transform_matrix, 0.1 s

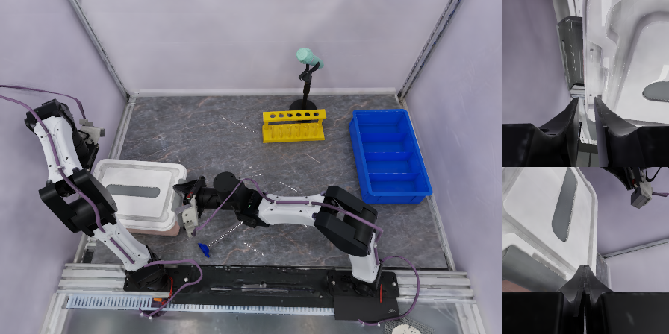R 212 234 202, 9 99 -10, 52 4 85, 0. L 248 519 185, -5 14 -99, -7 -99 -14, 14. Camera -154 -13 967, 50 4 -87, 3 -100 -4
right matrix: -0.849 0.521 0.094 0.212 0.134 0.040 0.990 0.234 0.512 0.853 -0.103 0.202; gripper: 0.000
left matrix: 0.996 -0.075 -0.052 0.248 -0.067 -0.988 0.140 0.519 -0.062 -0.136 -0.989 0.185; gripper: 0.014

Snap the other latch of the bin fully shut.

right matrix: -0.690 0.718 0.086 0.212 0.174 0.049 0.984 0.251 0.702 0.694 -0.159 0.203
left matrix: 0.996 -0.078 -0.039 0.250 -0.070 -0.982 0.173 0.547 -0.051 -0.170 -0.984 0.183
